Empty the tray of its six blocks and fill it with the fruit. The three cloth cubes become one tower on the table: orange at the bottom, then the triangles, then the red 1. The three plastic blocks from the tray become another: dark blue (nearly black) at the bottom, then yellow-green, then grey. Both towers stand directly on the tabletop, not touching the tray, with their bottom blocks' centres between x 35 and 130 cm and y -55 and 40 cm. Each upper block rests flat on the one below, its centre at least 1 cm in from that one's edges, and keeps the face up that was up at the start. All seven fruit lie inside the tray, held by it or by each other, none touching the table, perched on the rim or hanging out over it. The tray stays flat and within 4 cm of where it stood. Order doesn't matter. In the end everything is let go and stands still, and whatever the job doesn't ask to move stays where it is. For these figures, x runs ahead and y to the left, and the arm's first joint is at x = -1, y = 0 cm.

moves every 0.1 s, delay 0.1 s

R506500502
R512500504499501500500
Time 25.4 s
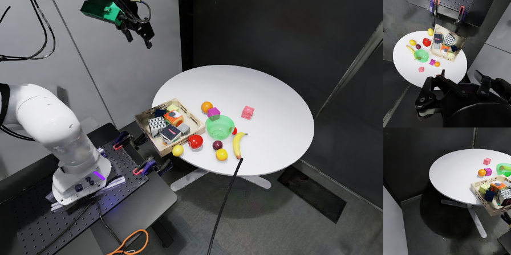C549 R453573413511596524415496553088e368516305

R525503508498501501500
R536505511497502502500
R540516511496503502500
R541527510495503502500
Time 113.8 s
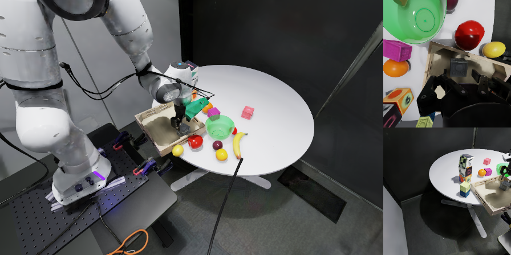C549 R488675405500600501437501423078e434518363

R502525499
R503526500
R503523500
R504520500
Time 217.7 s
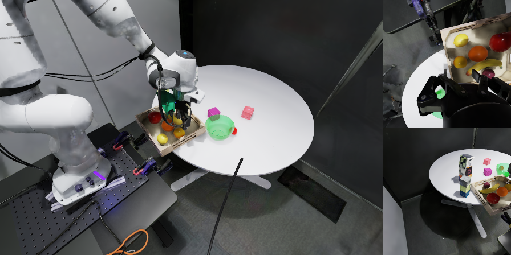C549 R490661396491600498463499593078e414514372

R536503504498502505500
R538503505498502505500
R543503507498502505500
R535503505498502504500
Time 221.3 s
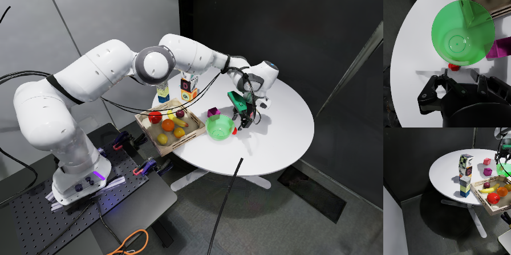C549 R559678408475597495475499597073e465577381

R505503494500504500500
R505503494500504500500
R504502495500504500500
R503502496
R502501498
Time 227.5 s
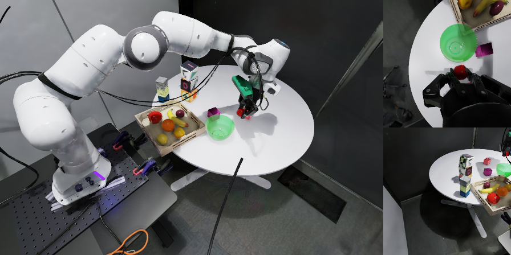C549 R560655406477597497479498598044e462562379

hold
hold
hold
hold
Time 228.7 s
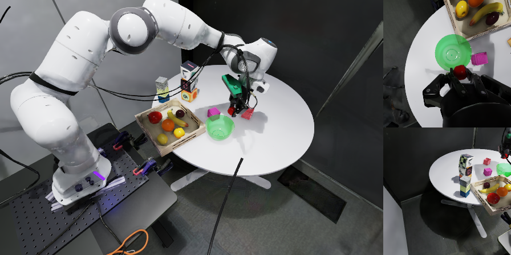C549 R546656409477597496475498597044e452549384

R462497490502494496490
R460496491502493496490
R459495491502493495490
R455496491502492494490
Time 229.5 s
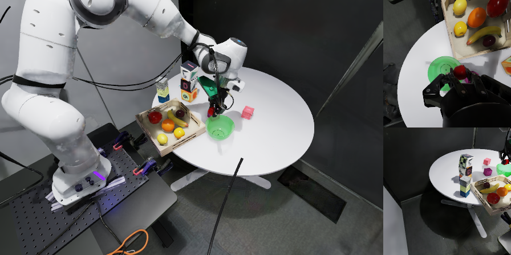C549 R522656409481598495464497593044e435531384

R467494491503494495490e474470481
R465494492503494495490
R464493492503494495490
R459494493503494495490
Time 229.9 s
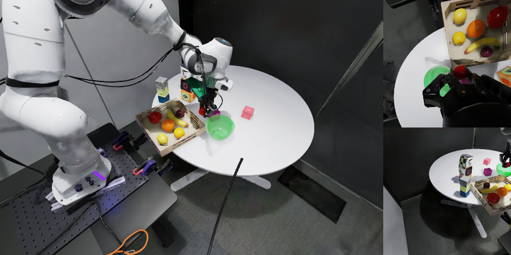C549 R511656409483598495458498590044e428524380

R467494495503495495490
R465494495503495495490
R464493494503496495490
R460493494503496495490
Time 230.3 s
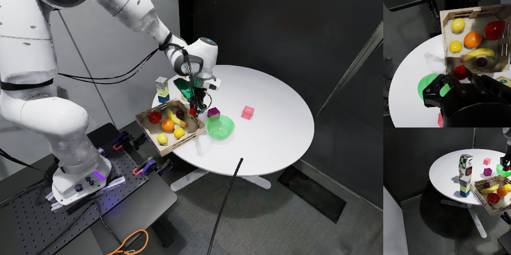C549 R499656409485599494451498587044e422518375

R469493494503497495490
R467493494504497495490
R465494494504497495490
R460494494504496495490
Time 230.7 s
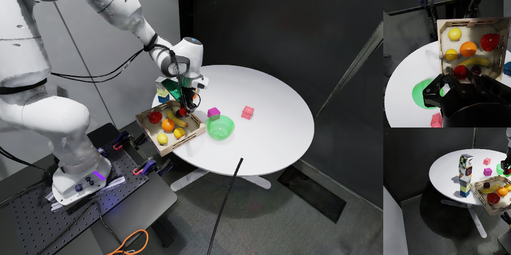C549 R487656409488599494446498584044e416513369

R469494495504498496490
R467495497504498496490
R466497497505497496490
R461499497505496496490
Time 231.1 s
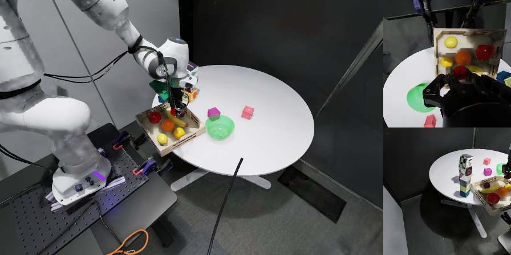C549 R476656409491599494441500581044e413510362

R469499497505498497490
R468503498505498497490
R467508499505497497490
R462512499504496497490
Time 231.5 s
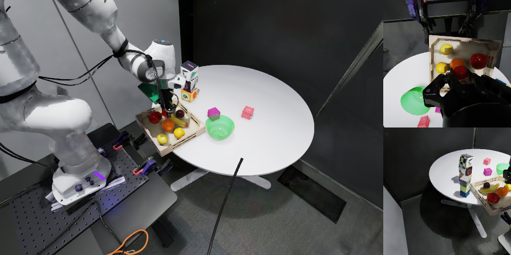C549 R465658408494600495436499577044e410508357

R471510500504498497490
R474517500504498497490
R478523501504497497490
R477531501504497497490
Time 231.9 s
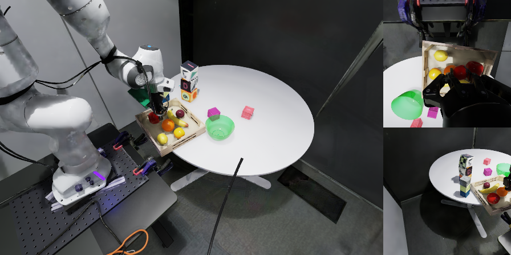C549 R454663409496600497432499574044e409508357

R486527500503497497490
R496532498501497496490
R504533497501497496490
R508533497501497496490
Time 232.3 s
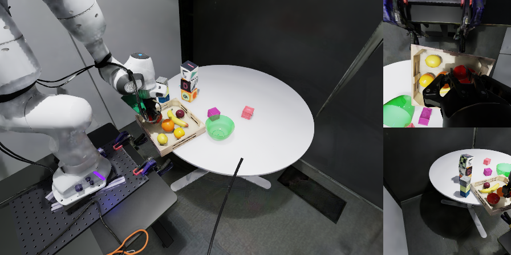C549 R446671410496600499429498570044e407510365

R512531495501497496490
R515526496501498496490
R518521497501500497490
R518518498501501497490
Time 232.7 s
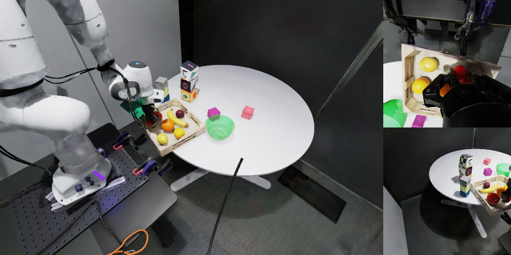C549 R444678409497600499426499567044e409514374

R518515498501501497490
R518514498501501497490
R517513497500501497490
R517513496500502497490
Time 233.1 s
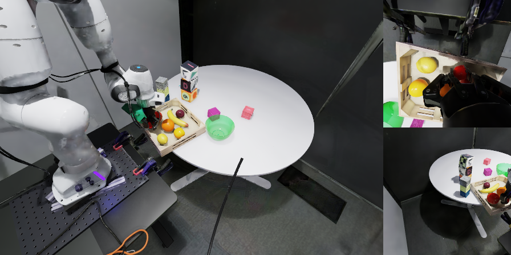C549 R445682410497600500426498567044e412516378

R517513496500502497490
R516510496501502497490
R517507495501502497490
R517505495500502497490
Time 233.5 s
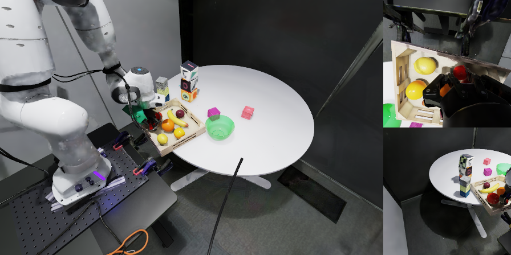C549 R445684410497600500425498567044e413518380

R517503495500502497490
R516503495500502497490
R516503495500502497490
R514503495
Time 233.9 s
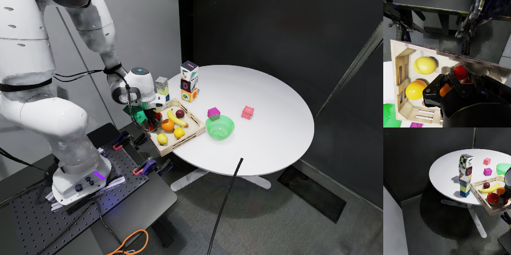C549 R446684410498600500426499567043e414519380

R511502496
R506501498
R502500499
hold
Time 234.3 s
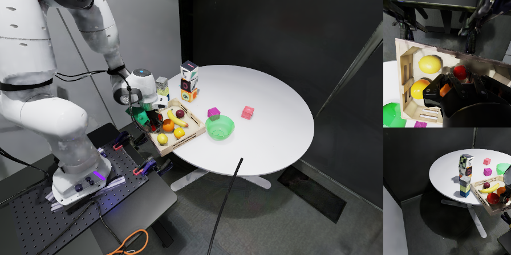C549 R450685408500600500427500568043e415519381

R498499501
R498499501
R498499501
R498499501
hold
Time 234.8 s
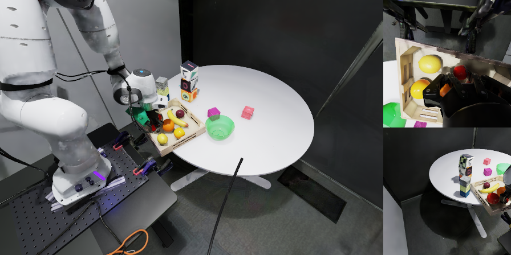C549 R449685409500600500426500568043e415519381

hold
hold
hold
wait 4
R499499500500500500515
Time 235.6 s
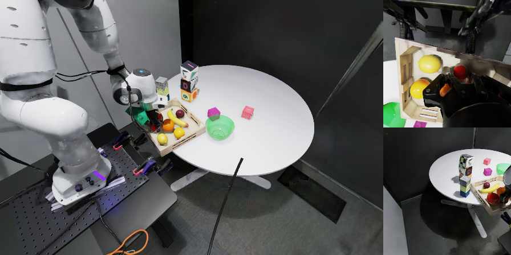C549 R449685409500600500426500568043e415519382

R499499500500500500515
R499499499500500500515
R499499499500500500509
hold
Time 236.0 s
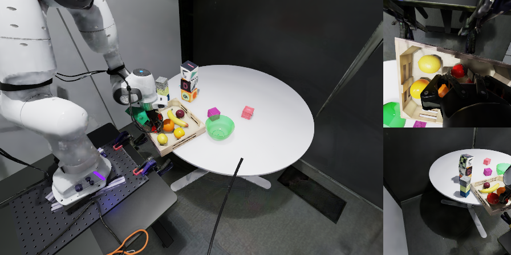C549 R449685409500600500426500568059e414519382

hold
hold
hold
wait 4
R496496495498500502500
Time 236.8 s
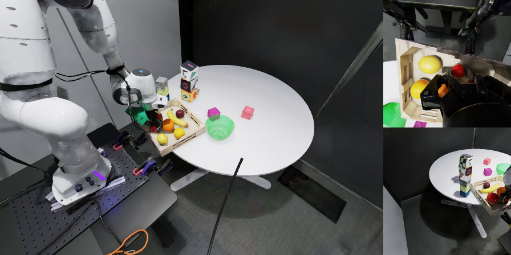C549 R449685408500600500426500568058e414519381

R491492489496500504500
R489481488495500505500
R488470491496499505500
R490454495498499504500
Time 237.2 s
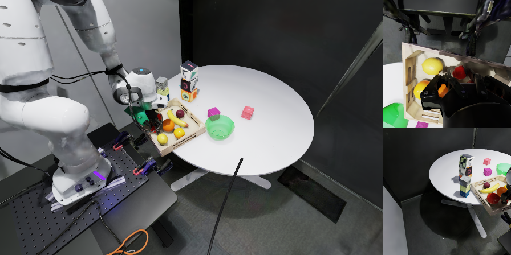C549 R449682406499600496427502568058e410516377

R491442497499500503500
R491431500501500503508
R492424501502501503508e514473368
R495417502503501503514e513483363
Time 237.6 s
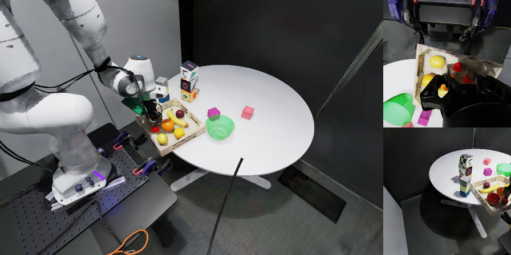C549 R448667406499600493426504567066e407509357

R501411504504501502507e505494366
R509409505505502500513
R516409505504501499507
R524413507503501497514
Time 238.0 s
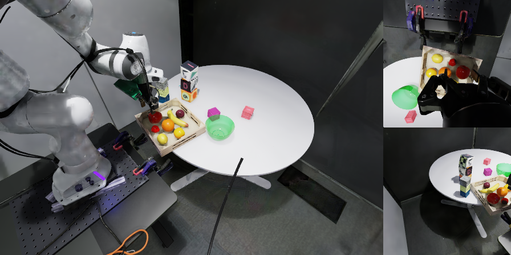C549 R446643409496600498426498567081e409506327

R530417509501501496508
R537440511500501495506
R539462511498501495500
R538481509497500496500
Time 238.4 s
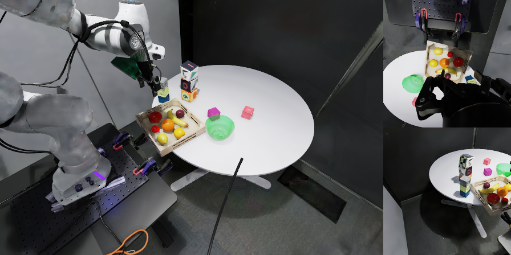C549 R452623414497600504427495568089e408509313

R535492507495499497500
R532496507495499498500
R526498505495499498500
R521501506496499499500
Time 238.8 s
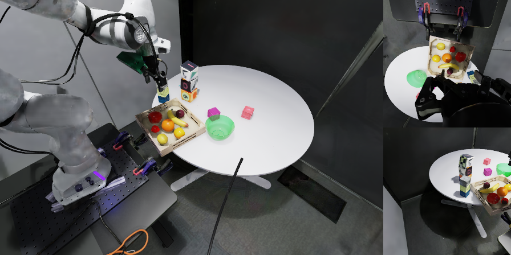C549 R459622415500600503428497569089e408508315

R517503506497498499500
R517505507497498500500
R517505507e499494528
R518506508
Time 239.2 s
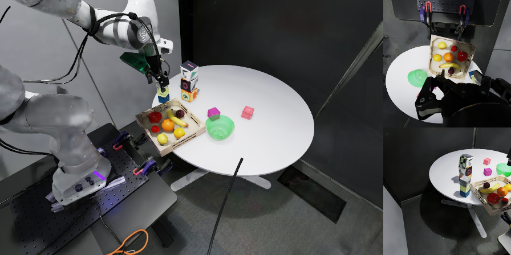C549 R460623416499600502427498569089e409507319

R519506508
R518504506
R517502505
R516500504
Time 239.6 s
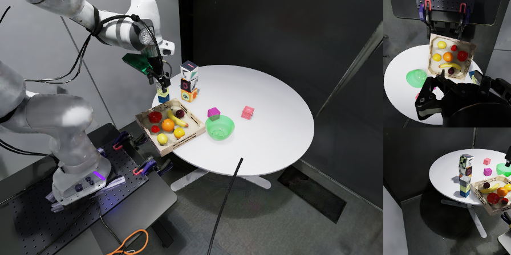C549 R461625417499600501427498569089e409507322

R515499504
R514498503
R514498503
R512499502
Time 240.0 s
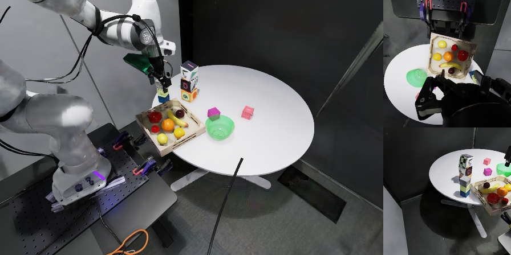C549 R463625418499600501427499568089e409506324

R509500501
R505501500
R502501499
hold
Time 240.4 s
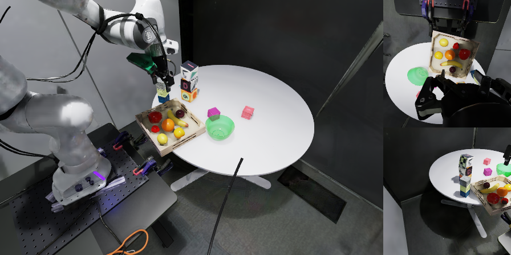C549 R465625418500600500426500568089e409506327

R498499499
R498498499
R498498500
R498498500
R497498500
R498498500
R498498499
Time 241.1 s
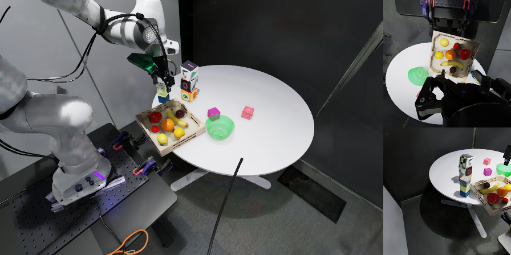C549 R465625418500600500426500568089e409506327

R498499499
R498499499
R498500499
R498501498
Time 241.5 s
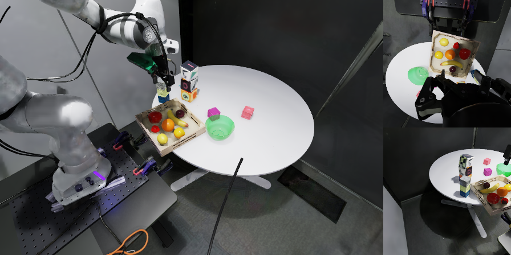C549 R465625418500600500426500568089e409506327

R498501498
R498501498
R498501498
hold
hold
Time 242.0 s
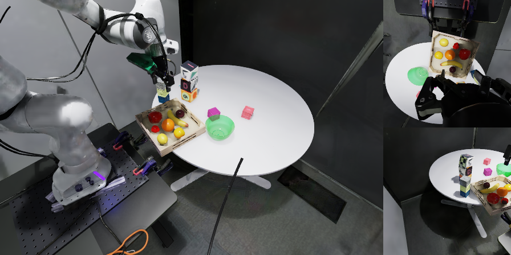C549 R465625418500600500426500568089e409506326

hold
hold
hold
hold
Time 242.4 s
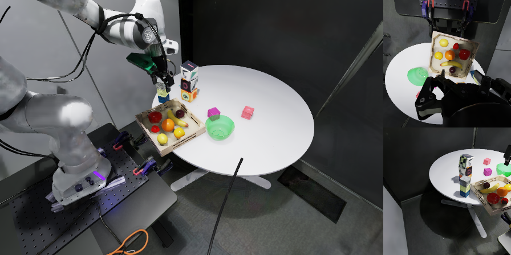C549 R465625418500600500426500568089e409506326

hold
hold
hold
hold
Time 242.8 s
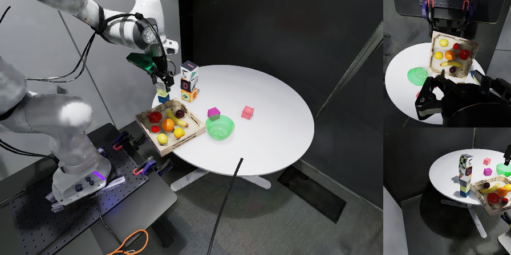C549 R465625418500600500426500568089e409506326

hold
hold
hold
hold
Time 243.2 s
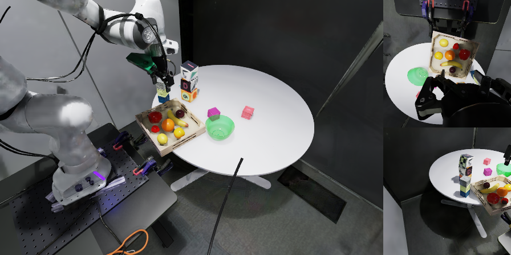C549 R465625418500600500426500568089e409506326

done
